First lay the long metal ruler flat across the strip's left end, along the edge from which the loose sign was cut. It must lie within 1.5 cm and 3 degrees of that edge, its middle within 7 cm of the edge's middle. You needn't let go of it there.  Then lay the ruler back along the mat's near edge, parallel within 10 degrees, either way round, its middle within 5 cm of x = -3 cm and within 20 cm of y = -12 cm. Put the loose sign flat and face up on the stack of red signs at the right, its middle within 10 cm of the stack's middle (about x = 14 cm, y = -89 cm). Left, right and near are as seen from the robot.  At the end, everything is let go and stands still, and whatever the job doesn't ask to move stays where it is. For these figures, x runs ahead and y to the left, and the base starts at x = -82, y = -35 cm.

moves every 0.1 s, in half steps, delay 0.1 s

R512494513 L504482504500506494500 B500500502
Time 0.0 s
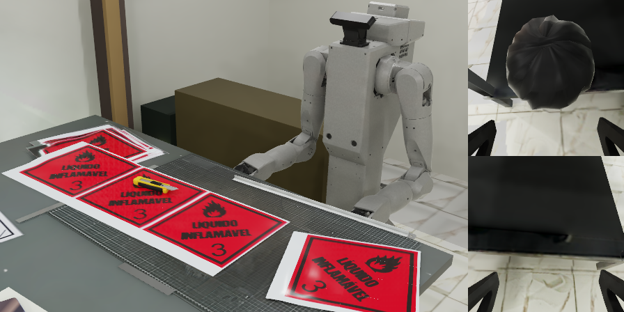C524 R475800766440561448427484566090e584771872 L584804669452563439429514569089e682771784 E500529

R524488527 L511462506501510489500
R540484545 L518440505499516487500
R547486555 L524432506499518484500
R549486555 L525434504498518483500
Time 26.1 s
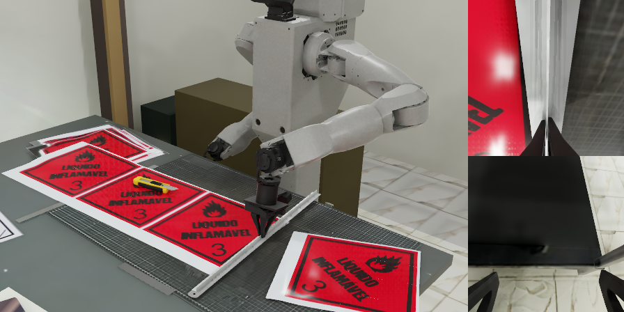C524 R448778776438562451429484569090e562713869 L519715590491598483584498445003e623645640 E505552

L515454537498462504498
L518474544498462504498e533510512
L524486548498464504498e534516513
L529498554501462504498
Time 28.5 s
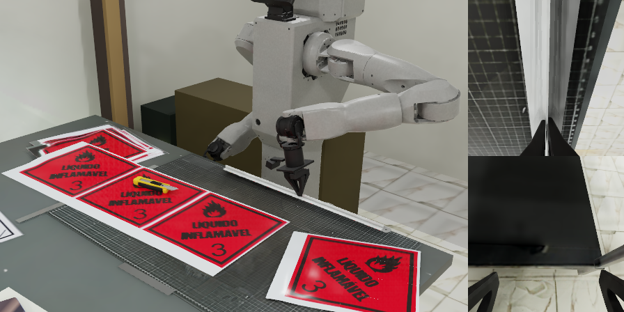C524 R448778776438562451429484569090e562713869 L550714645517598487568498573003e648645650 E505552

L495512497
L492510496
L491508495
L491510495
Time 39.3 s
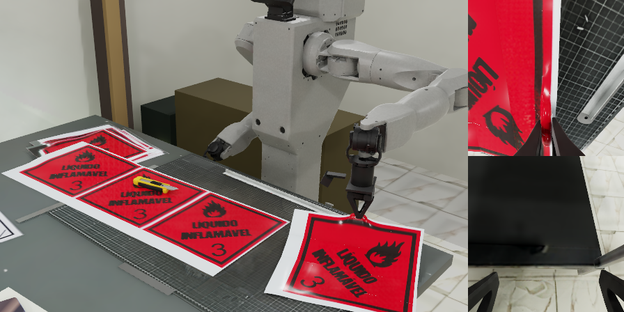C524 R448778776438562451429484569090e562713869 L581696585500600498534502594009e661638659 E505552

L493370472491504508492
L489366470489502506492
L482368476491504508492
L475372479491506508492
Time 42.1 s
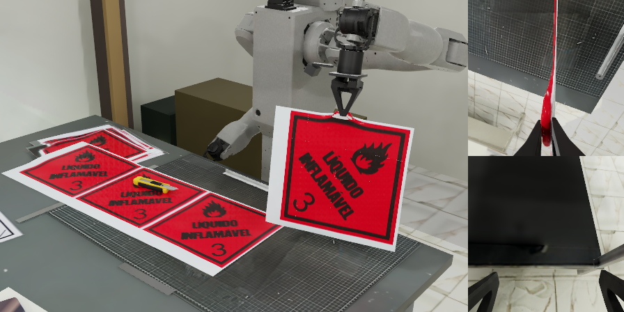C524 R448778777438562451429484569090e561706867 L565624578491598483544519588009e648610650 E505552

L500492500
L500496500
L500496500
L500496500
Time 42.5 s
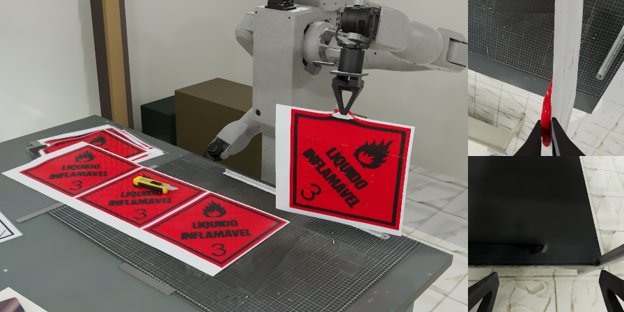C524 R448778777438562451429484569090e561706867 L565624578490598483544520588009e648610651 E505552

L498496501
L498496501
hold
hold
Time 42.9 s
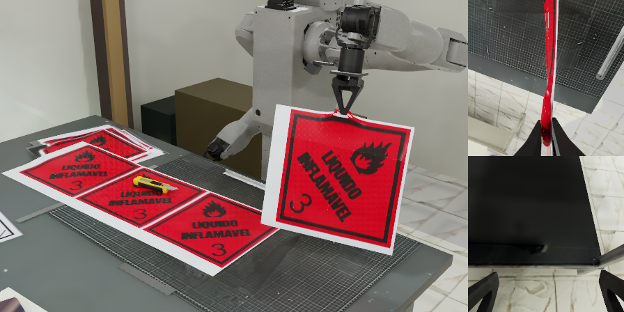C524 R448778777438562451429484569090e561706867 L565624578490598483544520588009e648610651 E505552

hold
hold
hold
B502494496
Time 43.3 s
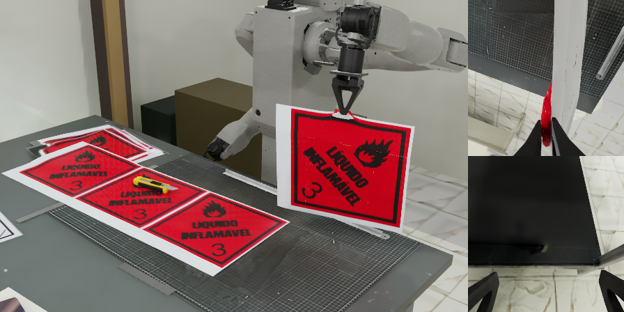C524 R448778777438562451429484569090e561706867 L565624578490598483544520588009e648610651 E505552

B504489493
B505485490
B506482489
B506481488
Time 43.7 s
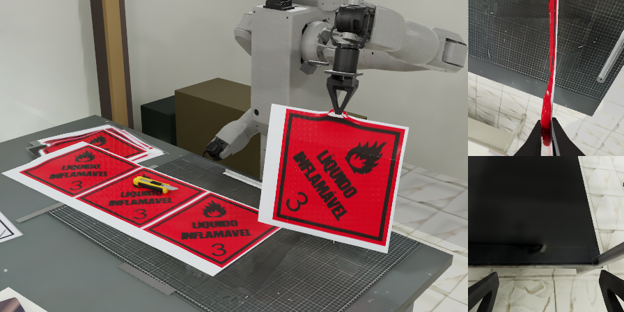C524 R446778779438562452430484570090e560706868 L561624579490598483545520587009e645610650 E505552

B506481488
B506481488
B507481488
B507481488
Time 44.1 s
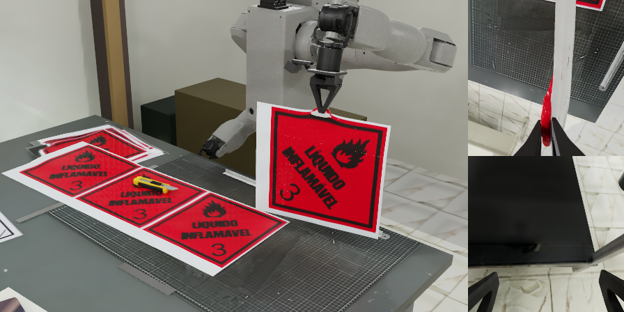C524 R442778784437562453432484572090e558706870 L551624581489598483547520586009e637610651 E505552

B507481488
B506481488
B506481488
B506481489
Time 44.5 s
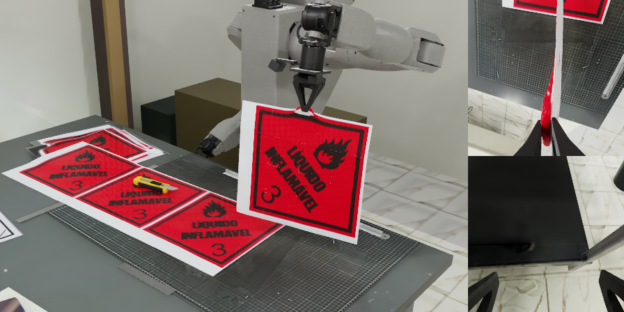C524 R438778789435562455434484573090e556706873 L541624584489598484549520585009e629610651 E505552

B506481489
B506481488
B507481488
B507482488
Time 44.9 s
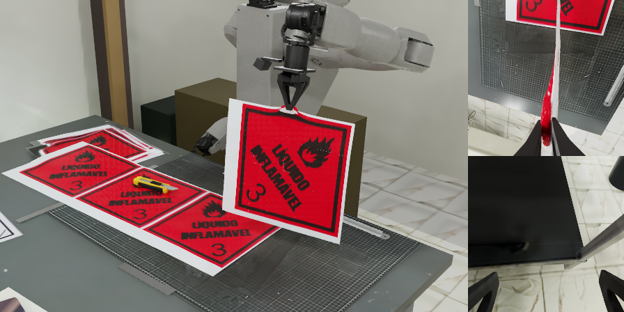C524 R434778795434562457436484575090e554706875 L532624587488598484551520583009e622610651 E505552

B507482488
B506482488
B506481488
B506481489
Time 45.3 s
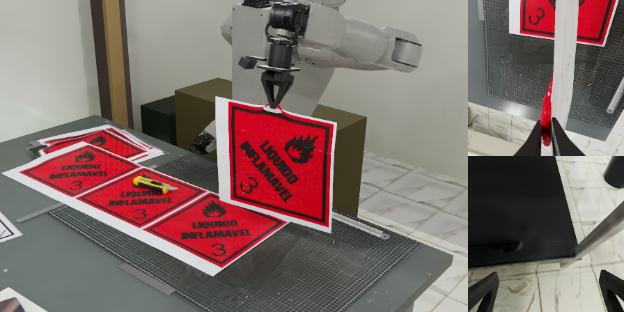C524 R430778800433562458438484577090e552706877 L523624589488598484554520582009e614610652 E505552

B507481489
B507481488
B507481488
B506481488
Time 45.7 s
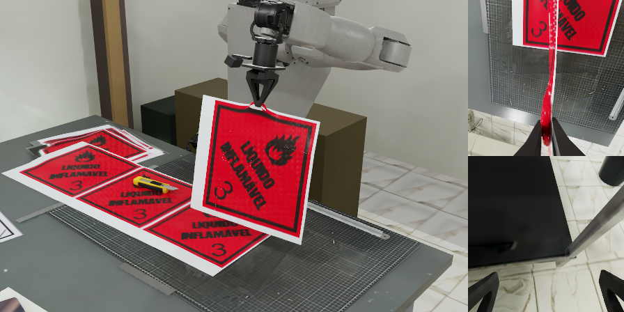C524 R426778805432562460439484578090e550706879 L515624592488598484555520581009e607610653 E505552

B506481488
B506481489
B507481489
B507481488
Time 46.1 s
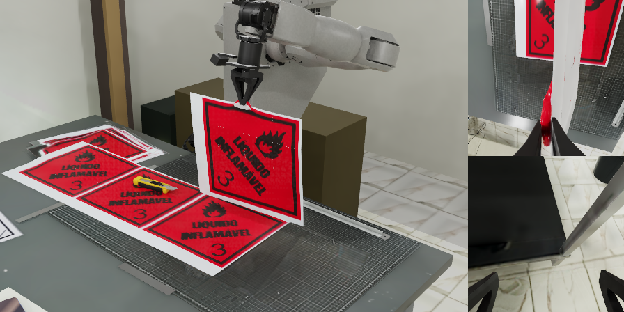C524 R422778811431562462442484580090e548706882 L504624596487598485558520579009e598610654 E505552

B507482488
B507482488
B505486492
B503491496
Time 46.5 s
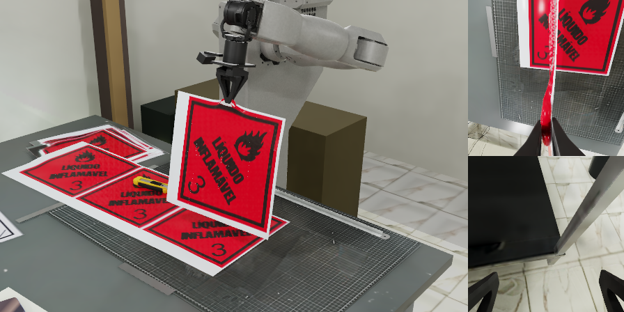C524 R418778817430562464444484581090e546706884 L495624600487598485560520578009e591610655 E505552

B502495498
hold
hold
L486498514500504500492
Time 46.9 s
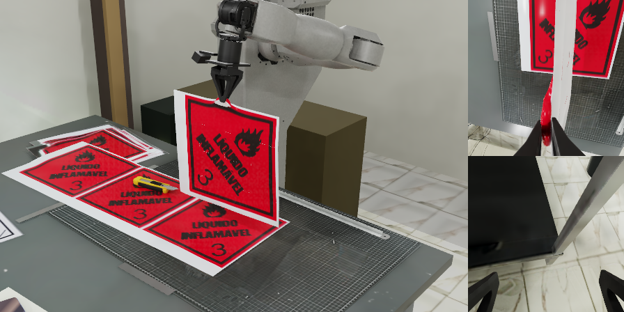C524 R417778818430562464444484581090e545706885 L493623601487598485560520577009e589610656 E505552

L472498531500510500492
L456498547500514500492
L447496555497518500492
L445496558497518500492e472506490
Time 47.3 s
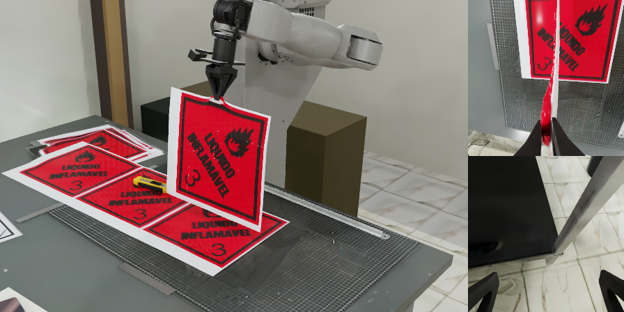C524 R417778818430562464444484581090e545706885 L488623607486598486565520574009e587610655 E505552

L446496557500518500492e468512489
L441506563501520498492e463512488
L436518569501522496492e460508488
L450520555501516496492
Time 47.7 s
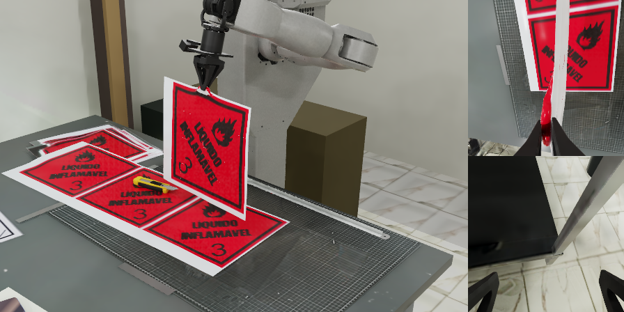C524 R417778818430562464444484581090e546706885 L479620616482597486571523566009e583610654 E505552

L455516549501514496492
L455502549500516500492
L449498554499518502492
L464498538498512499492
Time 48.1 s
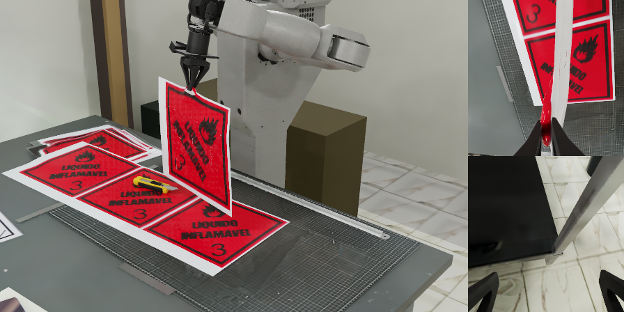C524 R417778818430562464444484582090e546706885 L469623626482598489578521559009e578609653 E505552

L462498541498512499492
L456498547500514500492
L449498556500518500492e459496493
L463498539498514499492e468498495
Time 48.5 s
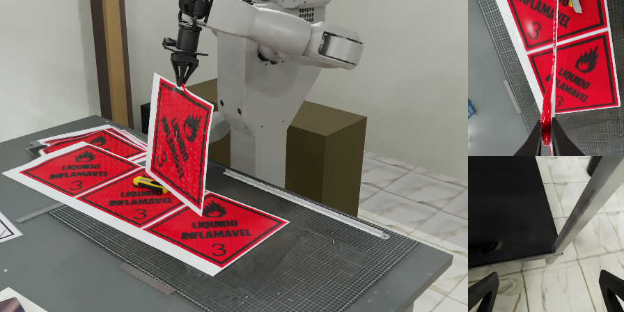C524 R417778818430562464444484582090e546706885 L462623635481598490583521551009e573608652 E505552

L462506541498514499492
L458508546498514499492
L449502556500518500492
L463500539500514500492
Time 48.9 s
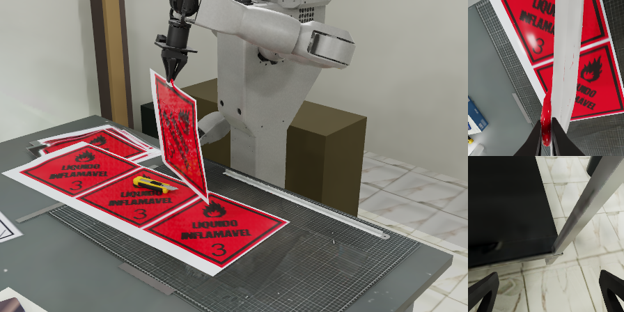C524 R417778819430562464444484582090e546706885 L454623643480598491587522543009e566607651 E505552

L462500541498514499492
L458498546499514502492
L446498557499518502492
L463498542500512500492
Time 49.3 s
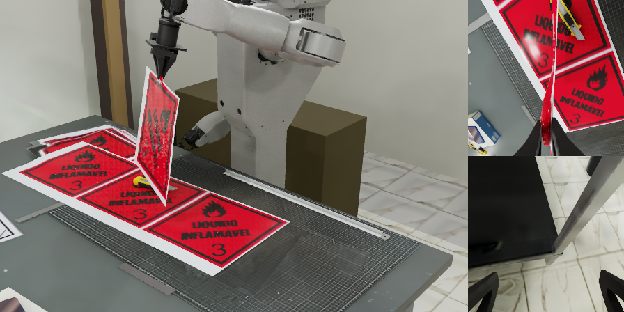C524 R417778819430562464444484582090e546706885 L446623652479597492591522535009e559605651 E505552

L463500542498512499492
L457498547500516500492
L448498558500518500492
L464498541500512500492
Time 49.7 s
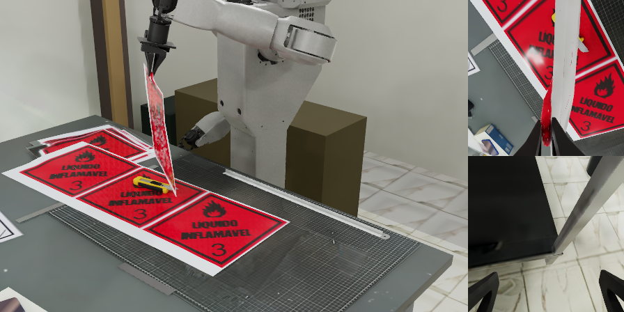C524 R417778819430562464444484582090e546706885 L438623661479598494594522526009e552603651 E505552

L466500539497512500492
L459500544499516502492e464478507
L449500556500518500492e451476509
L447496565498520499492
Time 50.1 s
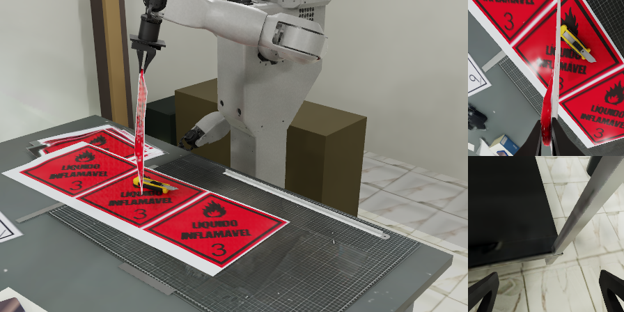C524 R417778819430562464444484582090e546706885 L430624669478597496596522517009e544601652 E505552

L447494562499520502492
L450498558499518502492
L452502556500518500492
L451502560500520500492
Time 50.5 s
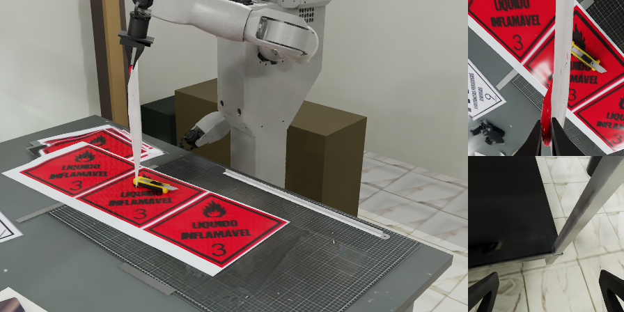C524 R417778819430562464444484582090e546706885 L421623680477597498597523505009e534598654 E505552

L451500560500520500492
L452502562500516500492
L451502560499514502492
L451502563499514502492
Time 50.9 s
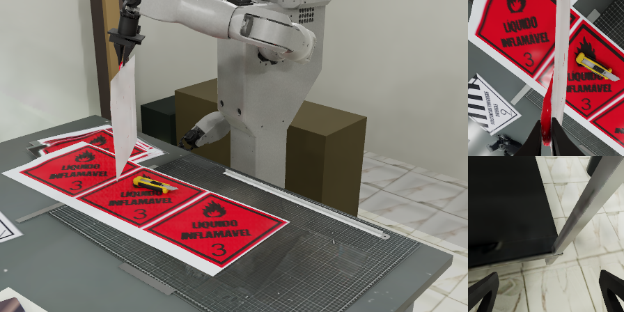C524 R417778819430562464444484582090e546706885 L413623690477597500597523494009e525597657 E505552

L467500543499510502492e465482518
L466500545500508500492e465482518
L462496549499510502492
L452498559500512503492
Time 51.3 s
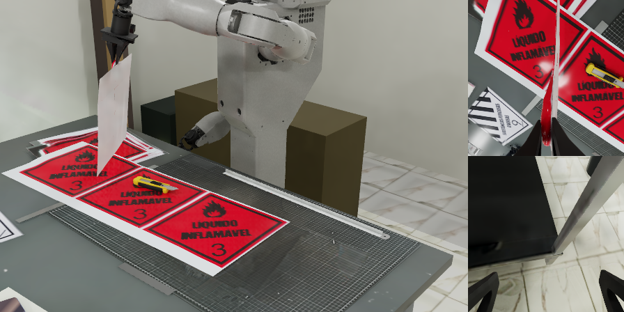C524 R417778819430562464444484582090e546706885 L404624700477597502596523487009e515595661 E505552

L467500548499510502492
L468504549500510500492
L463502552500512500492
L454502560500512503492
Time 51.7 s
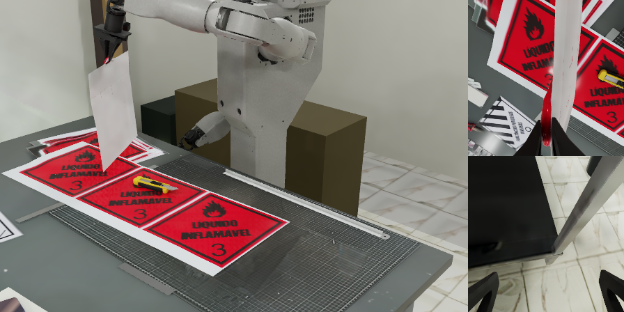C524 R417778819430562464444484582090e546706885 L397624710476597502595524481009e507594665 E505552

L467502550500510503492
L470502550499510502492
L463502552499512502492
L455502562500514503492
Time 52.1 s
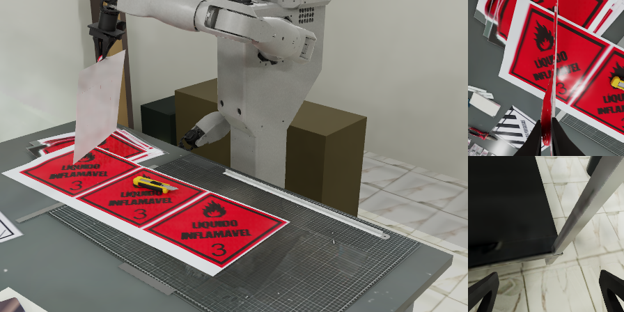C524 R417778819430562464444484582090e546706885 L390625719475597504593525474009e499593670 E505552

L470504550500510500492
L471504549500510500492
L463502555502512501492
L457502563500512503492
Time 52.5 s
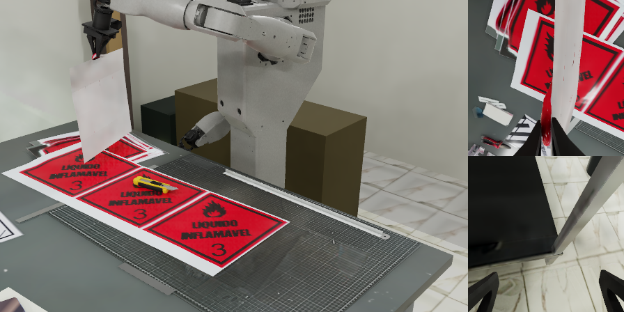C524 R417778819430562464444484582090e546706885 L383625729474596505591526468009e491593676 E505552

L472504550499510502492
L472504550500510500492
L463502552500510500492
L454502560500512503492
